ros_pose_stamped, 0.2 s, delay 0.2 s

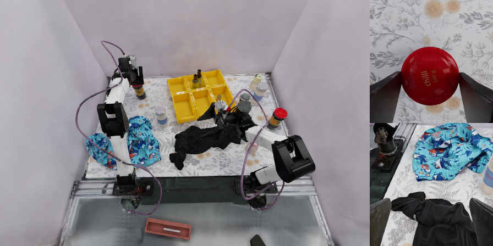R 226 -41 216, -14 99 0, 99 14 -2, 90. L 597 332 146, 75 4 -66, 4 -100 -1, 66. Camera -188 19 949, 51 2 -86, -1 -100 -3
right_pose: {position: {x: 0.2261, y: -0.0409, z: 0.2156}, orientation: {x: -0.470, y: -0.530, z: -0.458, w: 0.538}}
right_gripper: {position: 0.0898}
left_pose: {position: {x: 0.5973, y: 0.3322, z: 0.1457}, orientation: {x: -0.910, y: -0.018, z: -0.415, w: 0.012}}
left_gripper: {position: 0.0656}

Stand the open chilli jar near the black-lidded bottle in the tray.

right_pose: {position: {x: 0.2261, y: -0.0409, z: 0.2155}, orientation: {x: -0.470, y: -0.530, z: -0.457, w: 0.538}}
right_gripper: {position: 0.0906}
left_pose: {position: {x: 0.5972, y: 0.3321, z: 0.1600}, orientation: {x: -0.909, y: -0.020, z: -0.417, w: 0.008}}
left_gripper: {position: 0.0249}
